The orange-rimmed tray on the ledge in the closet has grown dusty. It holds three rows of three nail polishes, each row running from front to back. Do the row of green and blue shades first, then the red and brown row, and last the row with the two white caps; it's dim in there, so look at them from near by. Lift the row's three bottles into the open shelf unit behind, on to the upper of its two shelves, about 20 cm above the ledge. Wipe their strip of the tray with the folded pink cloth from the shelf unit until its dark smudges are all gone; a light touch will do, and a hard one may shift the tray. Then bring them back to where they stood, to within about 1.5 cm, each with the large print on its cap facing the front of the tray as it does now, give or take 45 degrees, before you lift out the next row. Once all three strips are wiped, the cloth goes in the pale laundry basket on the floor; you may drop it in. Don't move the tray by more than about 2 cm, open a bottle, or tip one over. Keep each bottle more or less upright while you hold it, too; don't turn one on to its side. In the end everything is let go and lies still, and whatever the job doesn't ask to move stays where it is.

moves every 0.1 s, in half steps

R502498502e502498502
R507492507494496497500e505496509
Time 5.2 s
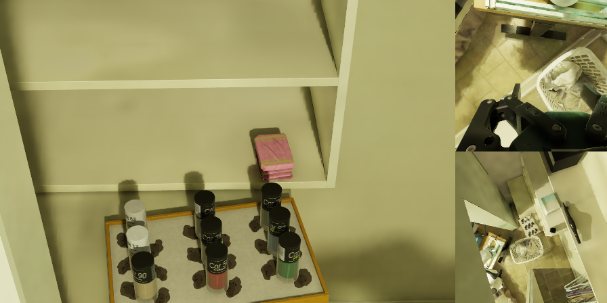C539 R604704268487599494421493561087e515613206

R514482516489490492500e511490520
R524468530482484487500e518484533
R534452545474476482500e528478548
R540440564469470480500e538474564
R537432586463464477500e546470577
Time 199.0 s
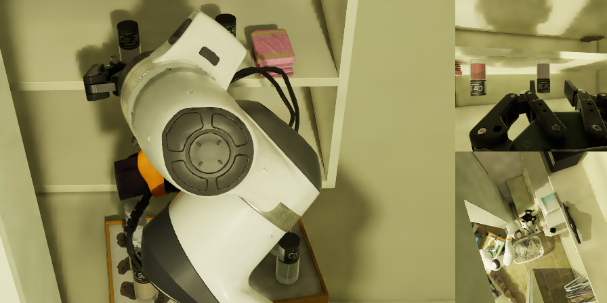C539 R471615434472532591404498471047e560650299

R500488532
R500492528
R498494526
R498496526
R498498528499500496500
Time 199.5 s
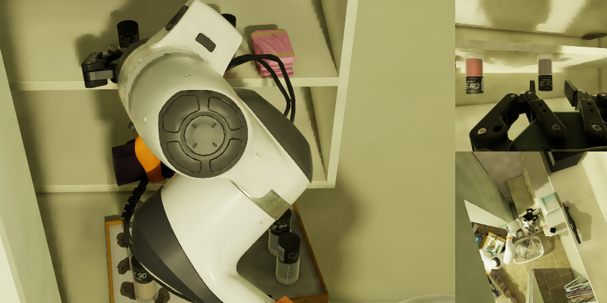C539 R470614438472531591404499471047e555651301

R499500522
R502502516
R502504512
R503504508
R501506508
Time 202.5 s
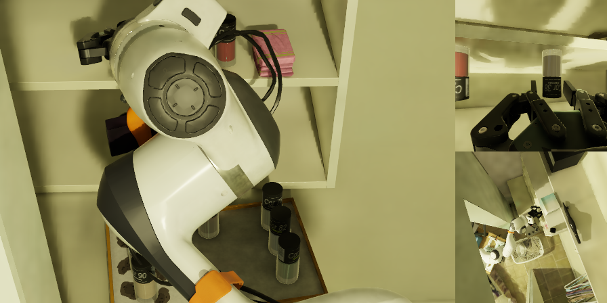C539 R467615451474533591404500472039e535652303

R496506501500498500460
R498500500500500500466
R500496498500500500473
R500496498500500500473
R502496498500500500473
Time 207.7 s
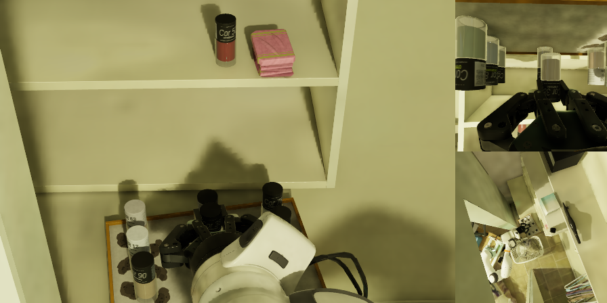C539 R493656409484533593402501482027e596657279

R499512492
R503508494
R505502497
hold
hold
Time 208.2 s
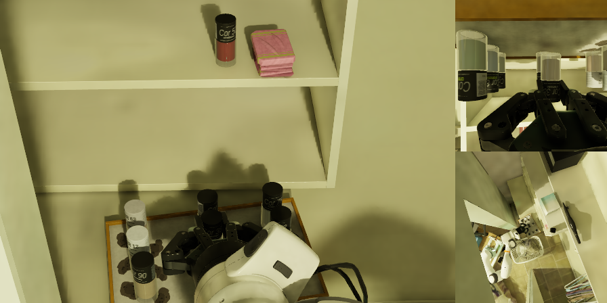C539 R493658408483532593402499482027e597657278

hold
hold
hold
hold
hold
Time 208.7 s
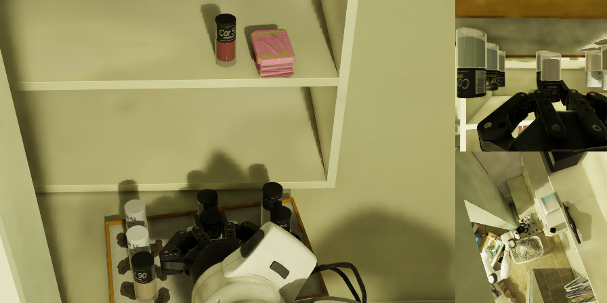C539 R493657408484532593402500483027e597655278

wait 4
R498508502
R498516502
R498522502
R496524499
R494516497
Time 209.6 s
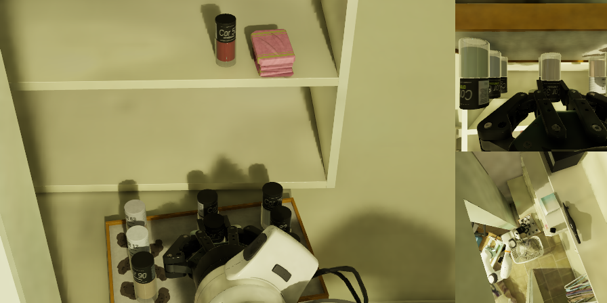C539 R494660409484533593401500483027e597656278

R493510495
R493504495
R493502495
R495502495500500500520
R496502497500500500520
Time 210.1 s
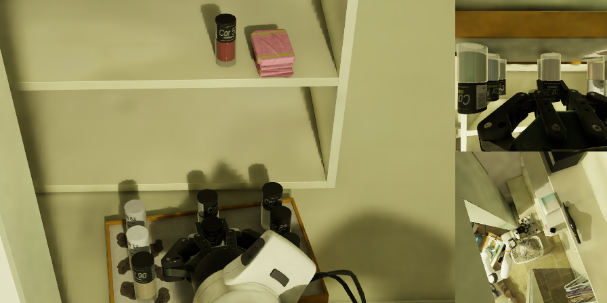C539 R493661408484532593401500483030e597656278

R498502498500500500520
R500502500500500500513
hold
hold
hold
hold
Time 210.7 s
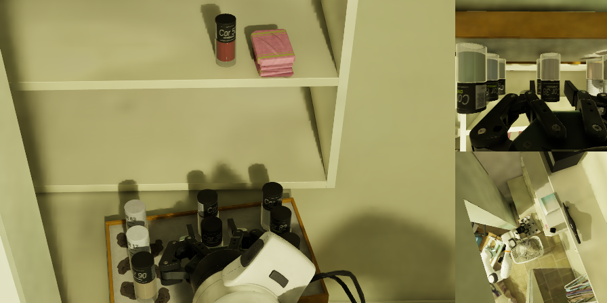C539 R493661408484532593402500483047e597656278

hold
hold
hold
hold
R501486496
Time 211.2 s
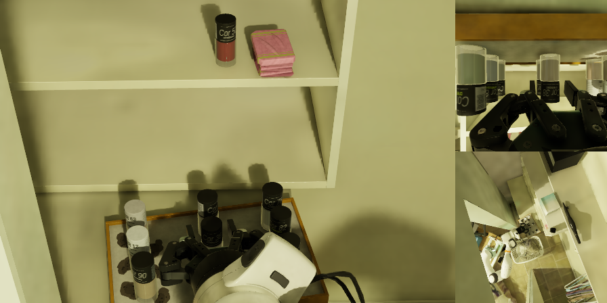C539 R493661408483532593402500482047e597656278

R501470494
R504438486
R507414481
R515388496
R523372511495500495500
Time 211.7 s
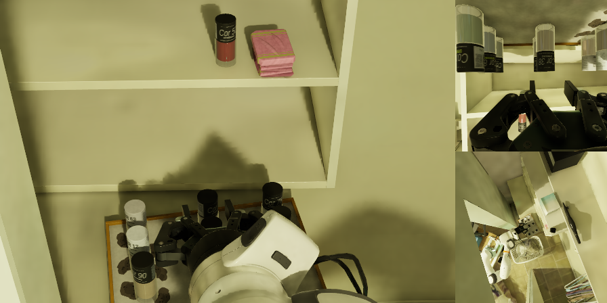C539 R493648406482531594402498482047e596655278

R532374547493498495500
R532380575493498493500
R531386597493496493500
R526390607493496493500
R523388612493494495500
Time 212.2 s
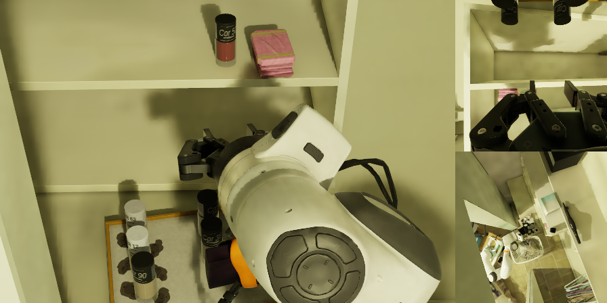C539 R499630416481534592402498481047e591652282

R525388614495494495500
R516412603497496495500
R510436586497500494500
R505458567497500494500
R505468553499500494500
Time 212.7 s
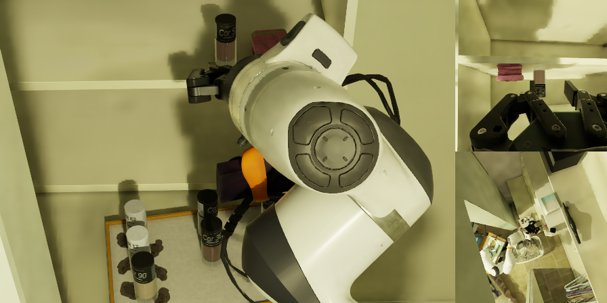C539 R500617434479536591402498478047e577652293

R508472542
R512476532
R511480526
R509482525
R507484525
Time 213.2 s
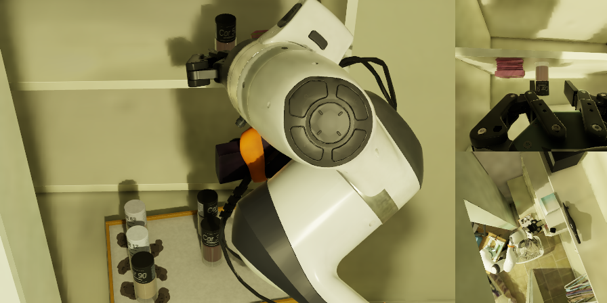C539 R500616438479537591402498478047e572652296

R505484525
R505484523
R506482517
R507482511
R509484507
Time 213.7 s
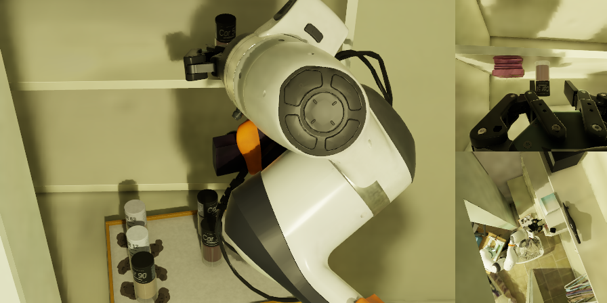C539 R500616441479537591402498478047e569652297

R509484505
R509486505
R507486505
R506490503
R502496502
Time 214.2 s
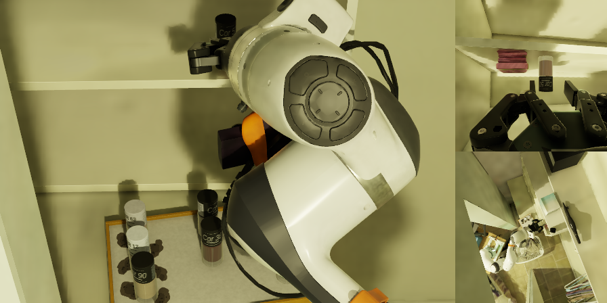C539 R501614441480537591402500478047e568650296

hold
R498504502
R496506501
R496504499
R496504499
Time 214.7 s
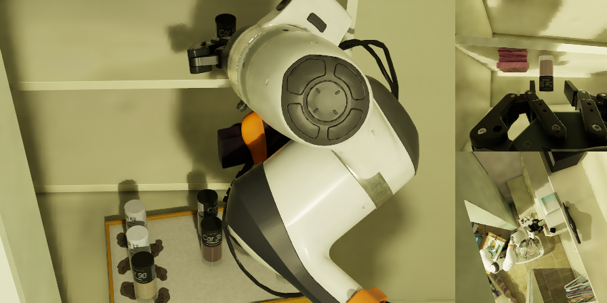C539 R501614442480537591402501479047e567649296

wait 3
R496504516
R494506529
R489508551
R484508569
R484508571
R485508567
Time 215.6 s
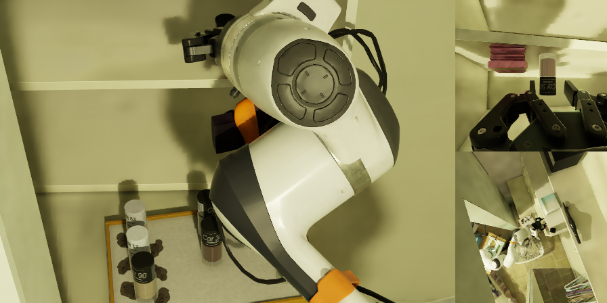C539 R499615450480537591402501478047e558651300

R491506547
R500506530
R506506517
R509506511
R507508507
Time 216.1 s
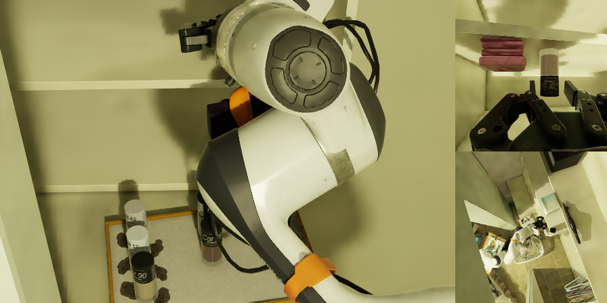C539 R498614454480537591402500478047e551652302

R501510506
R497510504498500500460
R497508504498500500460
R498506502498500500460
R500504502498500500466
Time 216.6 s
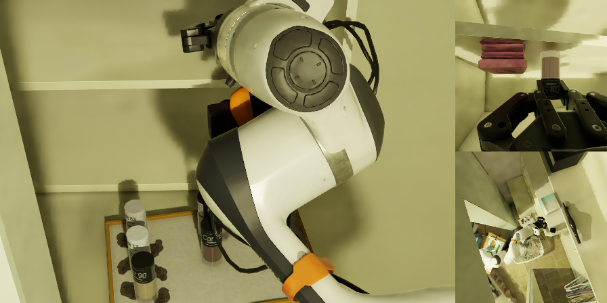C539 R498615455480537591402500478027e550652303

R502502500500502500473
R502502500500502500474
R502502498500502500474
hold
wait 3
R501488492
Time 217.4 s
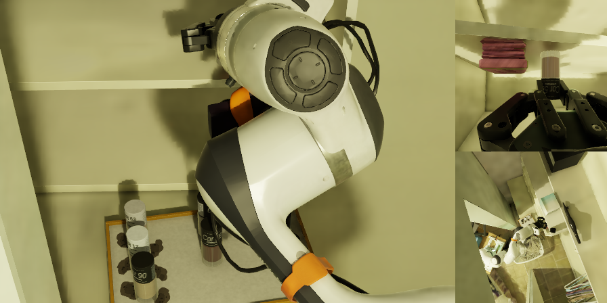C539 R498615455480537591402501478027e551652302

R502474486
R507454463
R514438439
R522446414
R526462397
R525482390
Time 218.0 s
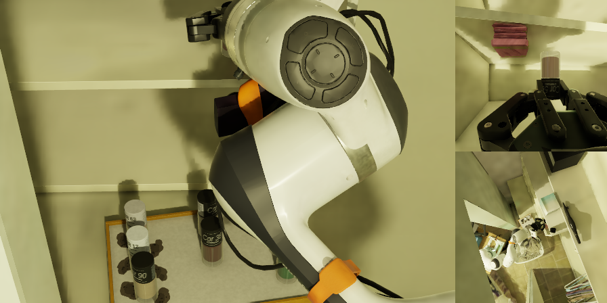C539 R501607445480535591402500478027e559649299

R518504385
R510518382
R505526379
R499522407
R492528408
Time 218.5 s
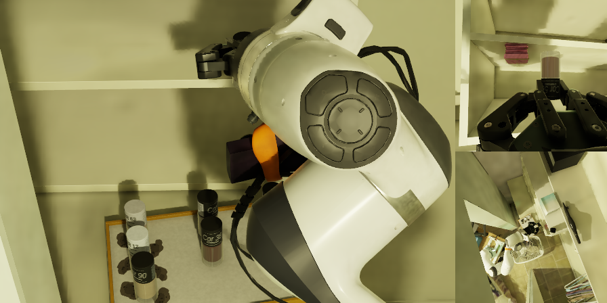C539 R503609429481536591402501479027e578647289

R487534407496502501490
R483540401
R489528420
R491530420498504500490
R491532418
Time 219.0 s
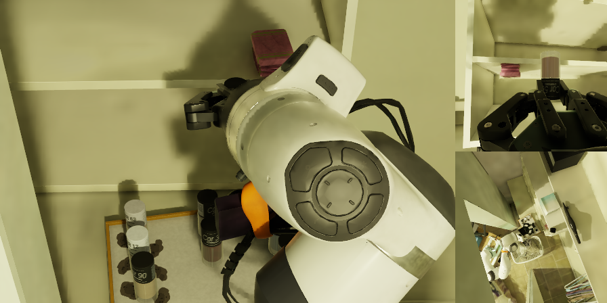C539 R500616416481538591402500479027e587646282

R486538409
R490526428
R492530426502506500490
R492534426502506502490
R487540417502506502490
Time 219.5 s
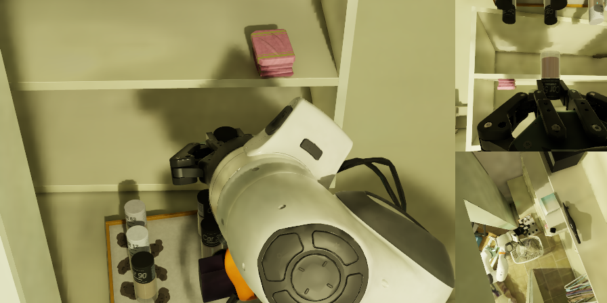C539 R497625404483538591402500481027e593646276

R488554424
R491566434
R495566449
R496572467
R498574484
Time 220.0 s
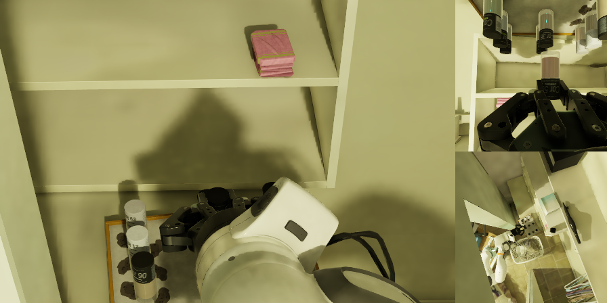C539 R495639396485539591401501483027e598648271

R497568494
R496558497
R494544499
R492530499505498505490
R492520497505498505490
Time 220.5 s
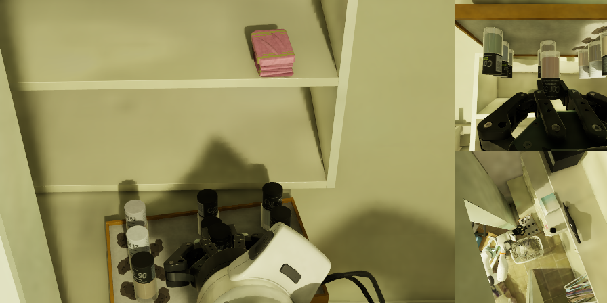C539 R496653397486539591401501484026e600652272

R492512497506498503490
R493504495
R493500495
R492500497503498505490
R494502497503498505490
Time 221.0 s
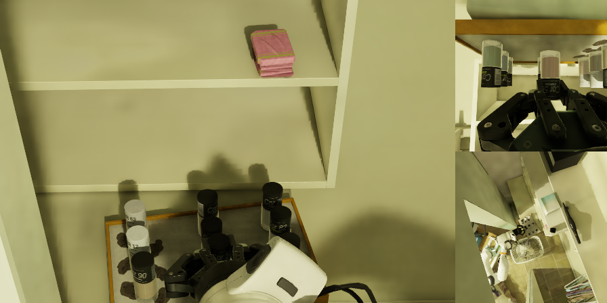C539 R496657397487539591401501485026e600653272

R494502497503496505490
R492500497504496503490
R493494495506496503490
R493488495506496503490
R493484495505496505490
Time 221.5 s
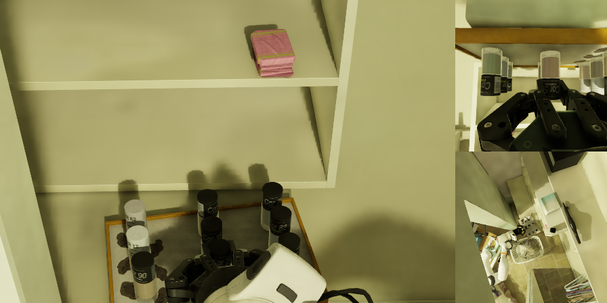C539 R496659398486539591401502485026e601654272

R493484495503498505490
R493484495503498505490
R493484495504498503490
R495484495
R499486496
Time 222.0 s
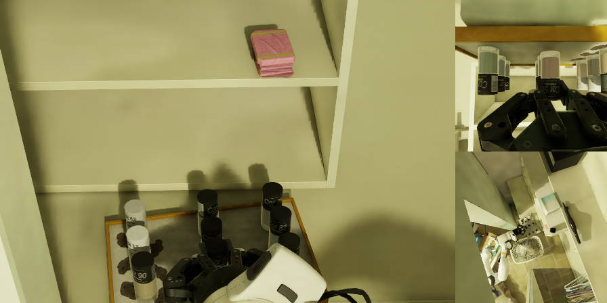C539 R495658397484538591401500483026e601654272

R501490496
R502494498
R500496498
hold
hold
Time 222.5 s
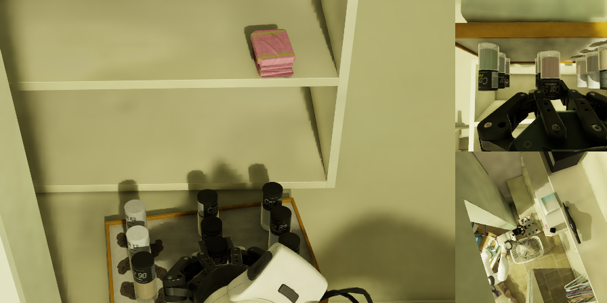C539 R495657397484538591401500483026e601653271

hold
hold
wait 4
R500508500
R500516500
R500522500
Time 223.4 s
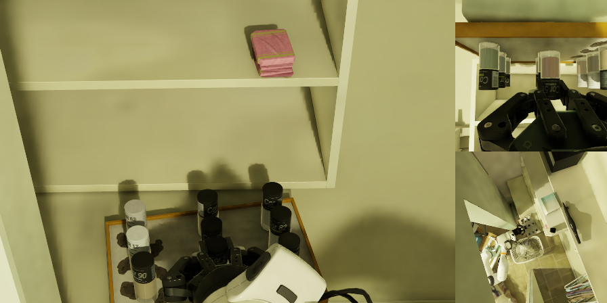C539 R495658397485538592401501484026e600652271

R500526500
R500522502
R500514502
R498508502
R498506502
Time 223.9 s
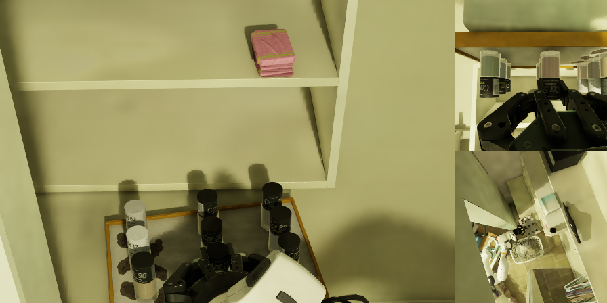C539 R495660397486538591401501484027e601653271

R498506502502498502521
R498506502502498502521
R498506502502498502521
R498504500500498500513
R498504500
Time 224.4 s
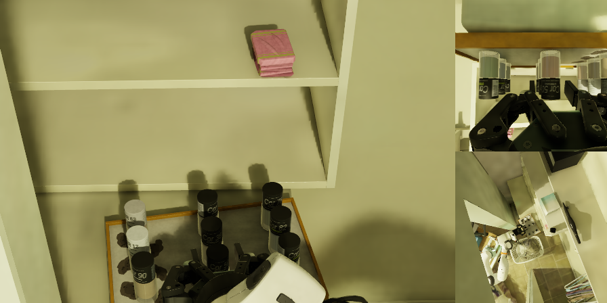C539 R495660397485537592401500484047e601653271

hold
hold
hold
hold
hold
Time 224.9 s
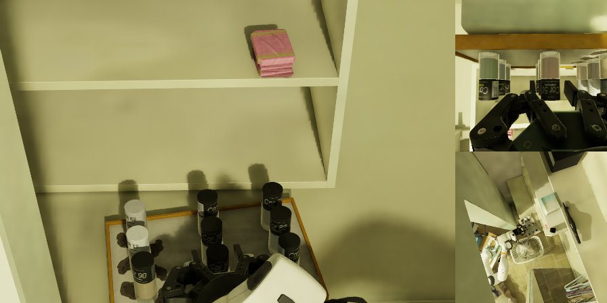C539 R495661397485537591401500484046e601653271

hold
hold
R501486494
R502474488
R504446474
R507426463
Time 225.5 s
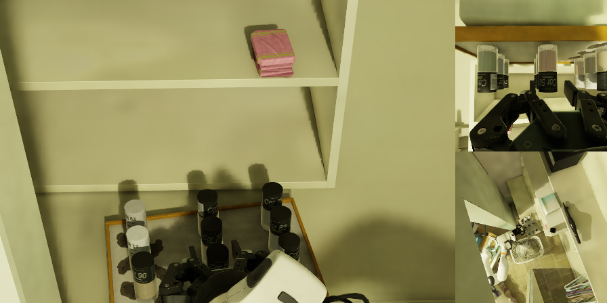C539 R494656395483536592402499482046e601653271

R506420456
R504426454498500498500
R477448459498496498500
R451468463501492496500
R430482466501488496500
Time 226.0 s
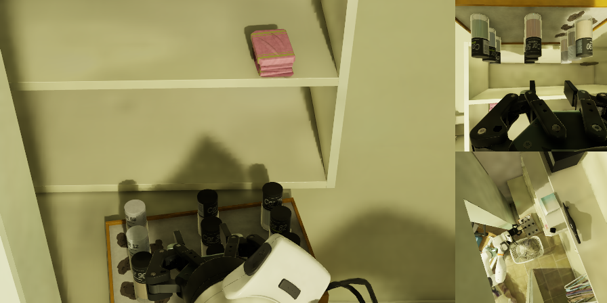C539 R489644388478534592403498477046e601651269

R416486468501486496500
R436488479501490496500
R446492484502492498500
R455496492502494498500
R469512502
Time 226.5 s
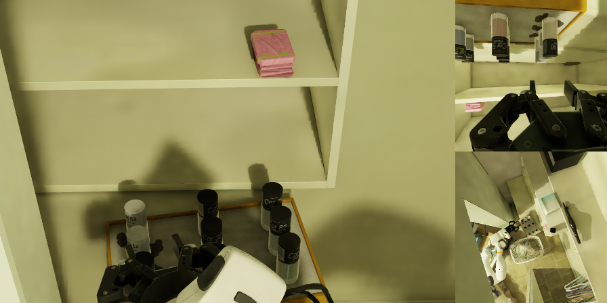C539 R477643384471533590405499469046e599651273

R481526509
R488532514
R494530513
R495522509
R495516507
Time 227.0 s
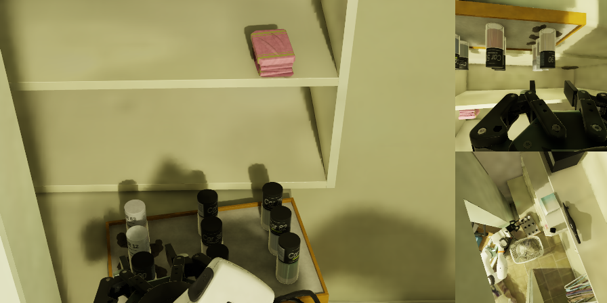C539 R476649385470533590405501468046e598652274

R495514505
R495514505
R495516507
R495512505
R495508505
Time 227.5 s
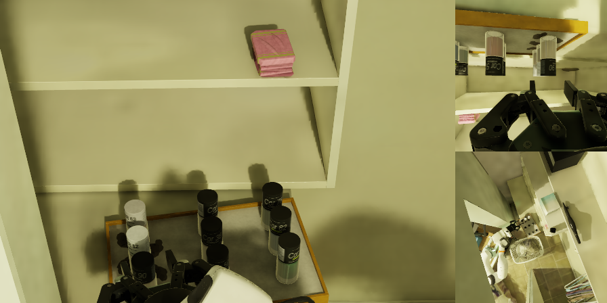C539 R476652386470533590405501468046e598653275

R495502503
R496498501
R496496501
R496496501
R496498501
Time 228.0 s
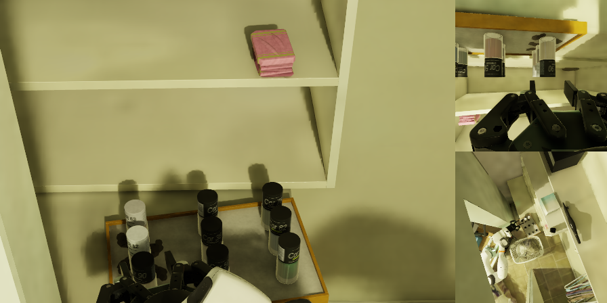C539 R475653386470533590405500469046e598653275

R498498502
hold
hold
hold
R501500504
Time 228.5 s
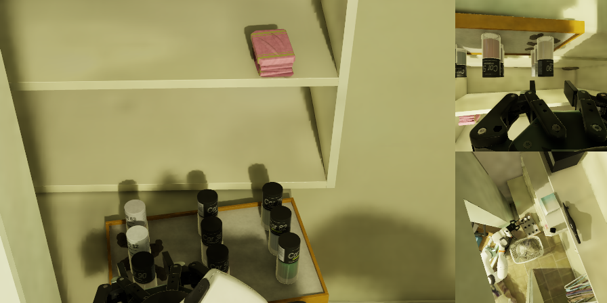C539 R475652386471533590405499469046e597652275

R503498505
R503498505
R504498503
hold
hold
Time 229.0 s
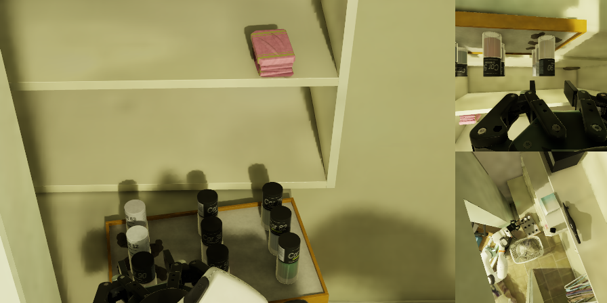C539 R475652386471533590405500470046e597651275

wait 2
R499508508
R496518516
R490528529
R483536538
R479534537
R477528533
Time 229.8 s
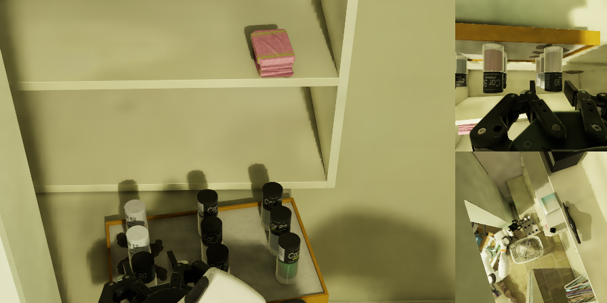C539 R475658392472533590404500471046e596652277

R481514520
R484504510
R488500502
R488500500
R488500498500496500460
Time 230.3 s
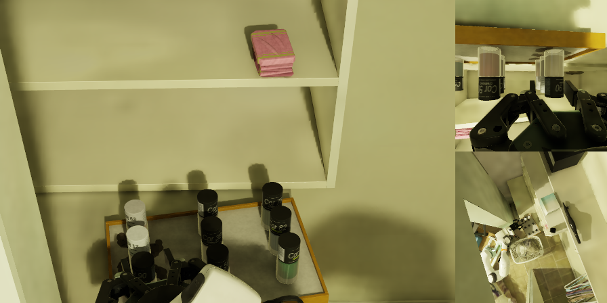C539 R474659394472533590405500470045e594653279

R488502500500496500460
R492502501500498500460
R496502501500498500466
R498500500500500500473
R500500500500500500474
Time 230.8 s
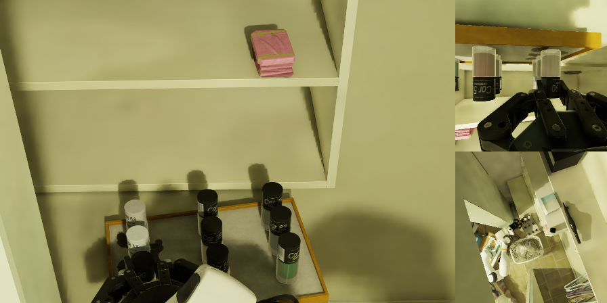C539 R473659394471532590405500469026e594653280

R502500500500500500474
R502500500
R502500500
R502500498
R502500498
R503486496
R503470494
R503436490
R506406485
R508378485
R512364487
